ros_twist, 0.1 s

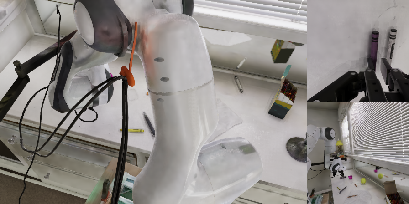R 305 547 19, 18 46 -87, -1 89 46, 17. Camera -219 -1 846, 56 24 -79, 40 -92 0

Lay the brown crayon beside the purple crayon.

twist: {linear: {x: -0.012, y: -0.116, z: 0.087}, angular: {x: -0.11, y: 0.08, z: 0.03}}
gripper: {position: 0.017}
